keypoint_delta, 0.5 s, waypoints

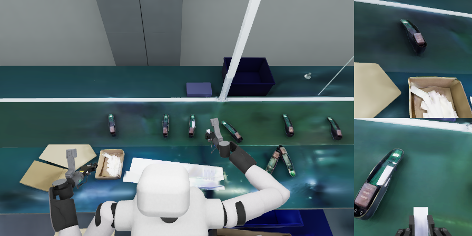R 233 1176 664, -17 65 74, 98 1 21, 18. L -466 1143 430, 15 69 70, 98 -19 -2, 26. Camera 1258, 1 83 55, 100 -2 0

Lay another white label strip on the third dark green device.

R552490582490506489476497500 L500500500504499500495501500
